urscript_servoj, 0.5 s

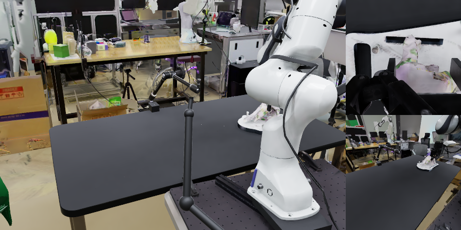R joints -63 26 28 -122 -19 144 -22, 466 -322 103, 0 0 -100, 1 100 0, 63. Camera -706 570 676, 87 -28 -40, -31 -95 0
servoj([-1.0957, 0.4552, 0.4821, -2.1378, -0.3266, 2.5144, -0.3854])
rq_move(64)

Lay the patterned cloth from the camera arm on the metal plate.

servoj([-1.1230, 0.3984, 0.5126, -2.1458, -0.2857, 2.4720, -0.4161])
rq_move(1)
